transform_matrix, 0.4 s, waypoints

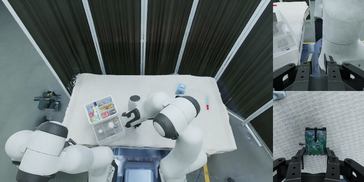R 311 39 53, -19 7 -98, -35 -93 0, 32. L 77 380 189, -7 -89 -46, -100 8 0, 20. Camera -161 -24 1243, 56 3 -83, 3 -100 -2
right matrix: 0.915 -0.355 -0.192 0.311 -0.348 -0.935 0.070 0.039 -0.204 0.003 -0.979 0.053; gripper: 0.032
left matrix: -0.036 -0.997 -0.068 0.077 -0.456 0.077 -0.887 0.380 0.889 -0.001 -0.457 0.189; gripper: 0.020

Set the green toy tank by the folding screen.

right matrix: 0.922 -0.335 -0.192 0.315 -0.328 -0.942 0.070 0.044 -0.205 -0.002 -0.979 0.032; gripper: 0.000
left matrix: -0.037 -0.997 -0.067 0.077 -0.456 0.076 -0.887 0.380 0.889 -0.002 -0.457 0.189
